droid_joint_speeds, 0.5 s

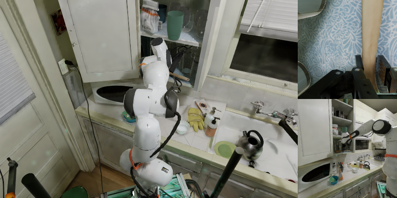R joints -39 5 16 -104 -19 135 -54, 625 -311 392, 32 -36 -88, -58 66 -48, 25. Camera -440 91 1193, 71 -17 -68, -24 -97 0

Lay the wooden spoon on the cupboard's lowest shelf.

[0.00, 0.00, 0.00, 0.00, 0.00, 0.00, 0.00, 1.00]
